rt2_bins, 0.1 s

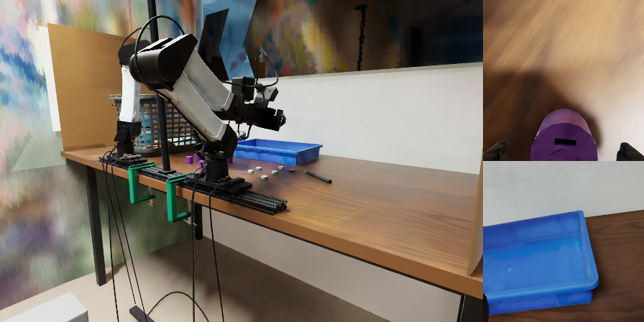R 293 -225 194, 99 7 -12, 5 -99 -16, 83. L 192 -34 27, 21 -30 -93, -82 -57 0, 53. Camera -519 -792 242, 74 64 -20, 66 -75 0

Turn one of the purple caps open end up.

0 131 131 129 133 129 133 54 128 128 128 128 128 128 119
